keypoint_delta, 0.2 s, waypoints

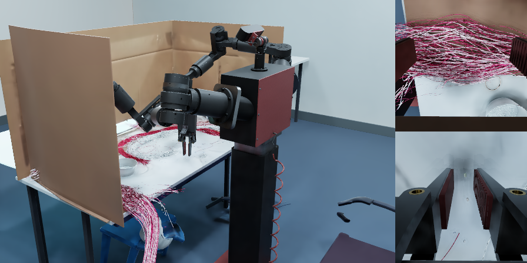R -54 812 1912, -1 100 0, -93 -1 36, 21. L -388 655 1479, -1 100 -3, -82 1 58, 86. Camera 848, 0 34 94, 100 0 0

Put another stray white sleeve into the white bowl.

R498506500489500503510500495 L500500500
